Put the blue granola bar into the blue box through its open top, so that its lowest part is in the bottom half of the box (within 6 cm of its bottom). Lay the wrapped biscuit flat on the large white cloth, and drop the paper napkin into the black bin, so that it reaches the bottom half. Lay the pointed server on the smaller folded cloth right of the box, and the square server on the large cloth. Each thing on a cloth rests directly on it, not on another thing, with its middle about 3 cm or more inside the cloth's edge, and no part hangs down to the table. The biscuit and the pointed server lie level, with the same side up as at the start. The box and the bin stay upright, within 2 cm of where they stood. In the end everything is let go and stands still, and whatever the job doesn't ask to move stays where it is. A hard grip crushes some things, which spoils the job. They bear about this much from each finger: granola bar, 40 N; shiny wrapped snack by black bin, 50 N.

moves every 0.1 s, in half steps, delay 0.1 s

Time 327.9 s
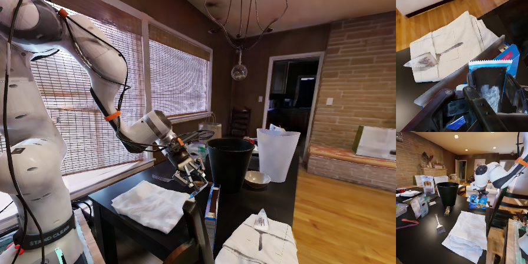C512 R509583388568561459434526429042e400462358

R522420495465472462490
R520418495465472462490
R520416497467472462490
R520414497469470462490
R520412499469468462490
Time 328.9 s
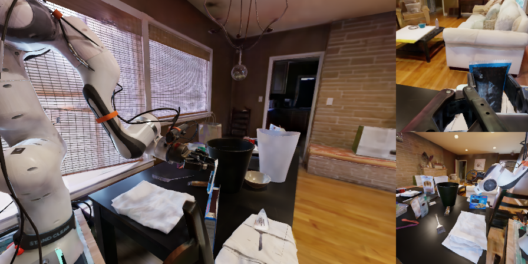C512 R521560389595514474473502404042e396462357

R506462497486484474490
R500472498495490480490
R498480500500494484490
R498482502502494488490
R499482504504496487490
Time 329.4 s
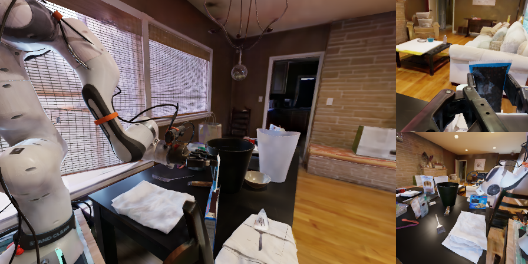C512 R522558388597506478478496403042e396462357

R498482502505496489490
R498482502505496489490
R498486500505496491490
R498490500503498494490
R498494500
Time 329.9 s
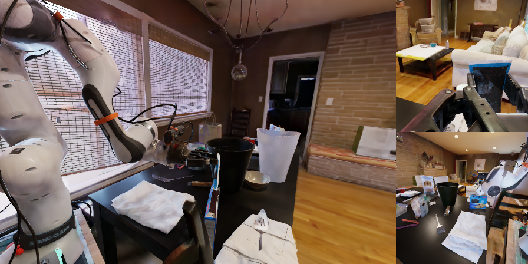C512 R522556389598502479479499402042e397462358

R498496500
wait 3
R496502503
R492506503
R492514503
R494520503
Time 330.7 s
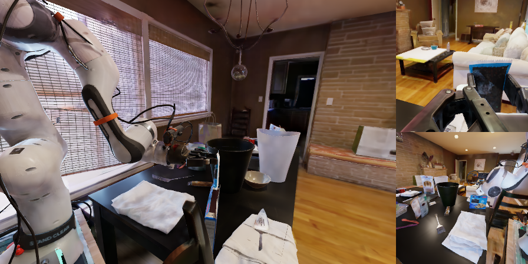C512 R521556389598501480480499402042e397462358

R496528503
R500536502
R503546504
R503552506
R503562508
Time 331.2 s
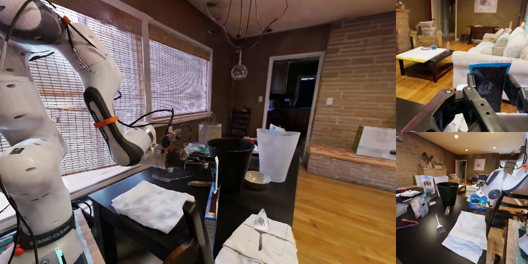C512 R520560388598501479479499402042e401462360

R503568510
R505574509
R507578509
R510580511
R512582513
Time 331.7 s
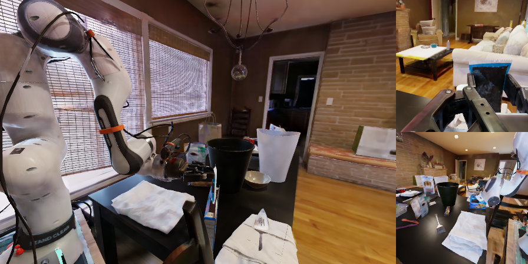C512 R519571387598501480480499402042e410464366

R512564513
R512560513
R512554513
R512552511
R512542511
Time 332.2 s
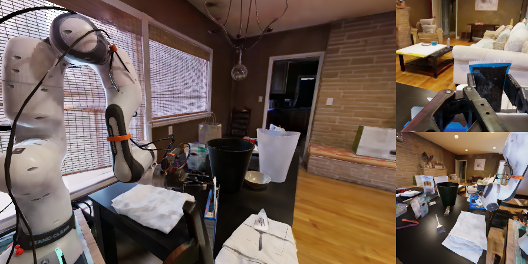C512 R519580388598501480480500402042e420468371

R509538509
R509534509
R509532507
R509532507
R509534507
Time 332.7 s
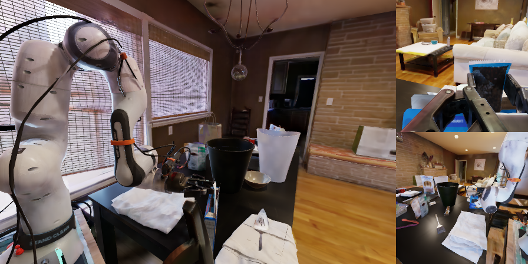C512 R519585388598501480480500402042e425470374

R509534507
R509530505
R509524505498500500520
R509518505498500500520
R508514503498500500520
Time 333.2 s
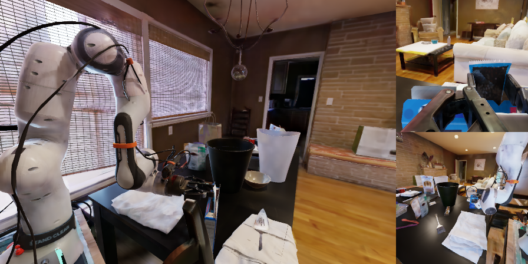C512 R519588388598501480480500402048e428472376

R508512503498502502514
R508512503
R506510501
R504510499
R502508498
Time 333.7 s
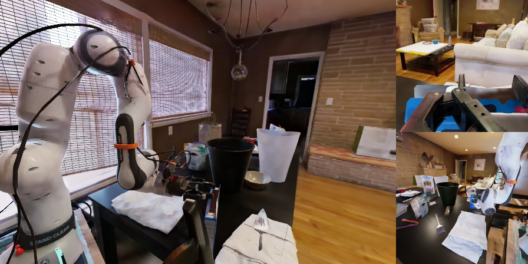C512 R520589389598501481481499402062e429473377

R502504498
hold
hold
hold
hold
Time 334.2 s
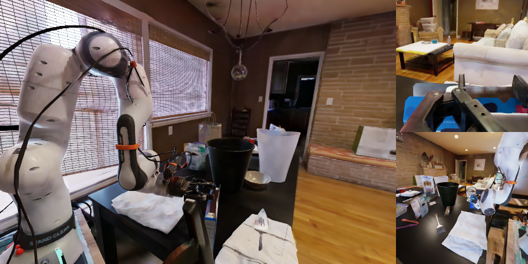C512 R521589389598501480480499402062e429474378

hold
hold
hold
hold
hold
